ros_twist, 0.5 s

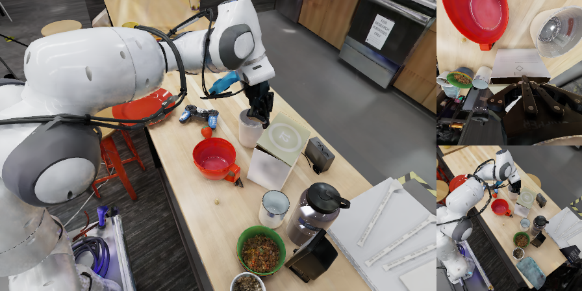R 618 134 177, 18 -34 -92, 85 52 -2, 0. Camera 250 -289 697, 29 60 -75, 90 -44 0

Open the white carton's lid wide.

twist: {linear: {x: 0.038, y: -0.087, z: 0.102}, angular: {x: 0.04, y: 0.02, z: 0.00}}
gripper: {position: 0.000}
